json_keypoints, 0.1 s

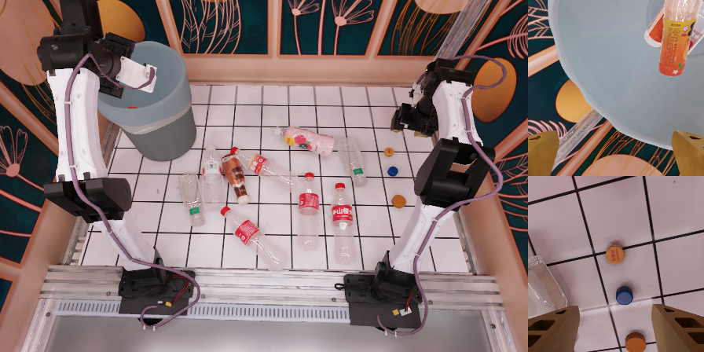R 426 -399 146, 19 0 -98, -21 -98 -4, 50. L 435 364 364, 67 10 -74, -72 32 -61, 80. Camera -154 1 903, 48 2 -87, 3 -100 -1
{"right": {"points": [404.1, -398.6, 263.9, 433.8, -364.4, 147.3, 419.1, -433.2, 144.7]}, "left": {"points": [355.0, 351.9, 452.6, 399.1, 380.1, 333.6, 471.4, 348.1, 394.9]}}

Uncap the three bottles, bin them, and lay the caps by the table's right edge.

{"right": {"points": [404.2, -398.7, 263.9, 434.1, -364.4, 147.4, 419.4, -433.4, 144.7]}, "left": {"points": [354.7, 350.1, 456.0, 402.1, 378.4, 338.3, 472.8, 346.1, 401.7]}}
